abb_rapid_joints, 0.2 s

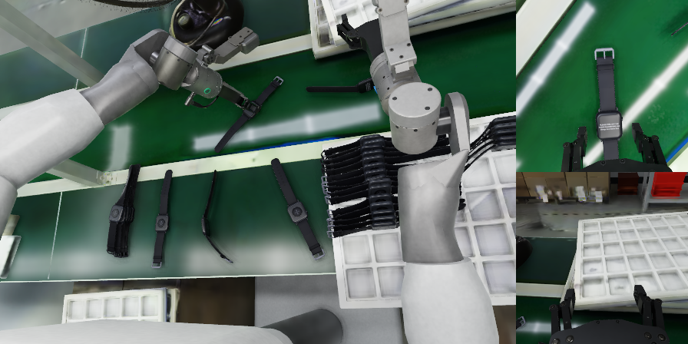R joints 0 8 1 -102 8 29 7, 574 -222 217, 95 15 -27, 15 -99 -1, 72. L joints -75 12 106 -49 -83 50 -8, 550 69 39, 19 -19 -96, -70 -72 0, 57. Camera 131 -208 720, 31 32 -89, 1 -94 -34
T_ROB_R: MoveAbsJ [0.5,8.3,0.8,-101.7,7.6,28.9,6.6], vmax, fine, tool0;
T_ROB_R: g_MoveTo 72.4;
T_ROB_L: MoveAbsJ [-74.6,12.0,106.1,-49.0,-82.8,49.9,-8.0], vmax, fine, tool0;
T_ROB_L: g_MoveTo 57.2;

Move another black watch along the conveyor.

T_ROB_L: MoveAbsJ [-72.5,10.1,107.3,-45.1,-81.6,48.1,-9.9], vmax, fine, tool0;
T_ROB_L: g_MoveTo 58.4;
